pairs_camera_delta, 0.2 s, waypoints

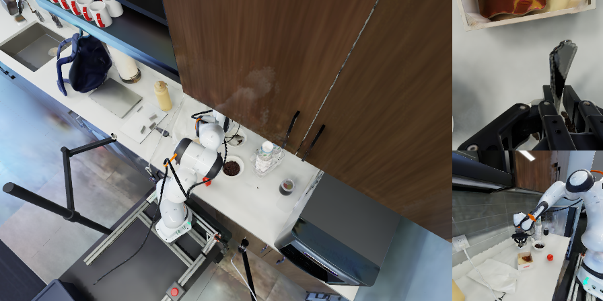R -30 -91 1739, 1 47 88, -9 -88 46, 14. Camera 1602, 0 -45 -89

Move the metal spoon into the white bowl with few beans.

position x=+1 y=+2 z=+12 rotation rx=+0.6 ry=-0.3 rz=+1.1 grip=-14
